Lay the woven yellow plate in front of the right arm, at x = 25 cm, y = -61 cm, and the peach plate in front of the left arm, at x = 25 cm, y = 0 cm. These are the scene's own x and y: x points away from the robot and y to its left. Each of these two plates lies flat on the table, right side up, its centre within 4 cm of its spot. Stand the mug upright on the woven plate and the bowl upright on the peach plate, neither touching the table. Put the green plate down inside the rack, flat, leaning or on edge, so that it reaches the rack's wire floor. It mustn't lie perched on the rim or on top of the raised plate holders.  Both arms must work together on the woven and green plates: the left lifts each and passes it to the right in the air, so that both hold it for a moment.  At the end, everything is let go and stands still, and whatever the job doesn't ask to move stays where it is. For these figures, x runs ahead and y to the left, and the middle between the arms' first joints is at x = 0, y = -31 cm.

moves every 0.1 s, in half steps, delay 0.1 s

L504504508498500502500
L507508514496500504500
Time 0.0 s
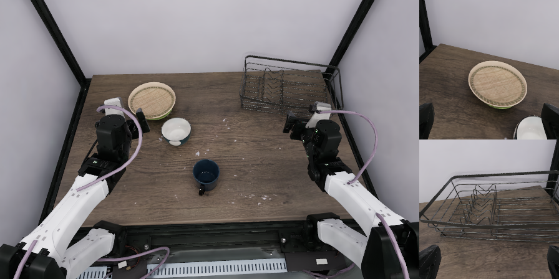C557 R578664384504523597599511494088 L437655376485531594597485520089

L516518537488502509493
L523518557485502515493
L529516573483502519487
L530518579481500523491
L527518575481500523494
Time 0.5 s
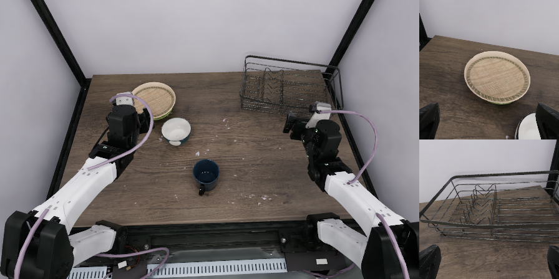C557 R578664384504523597599511494088 L440661383485540591598492519079

L527518573481500525491
L525522573479500527491
L525526573477500527494
L525530575475500529491
L525534571475500529491
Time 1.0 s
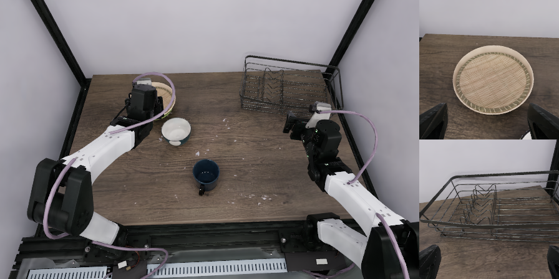C557 R578664384504523597599511494088 L447667401481551584598509517064

L523534569473500529494
L525536567473500529492
L523536567471500529493
L518532555475498527495
L518536553473500529493
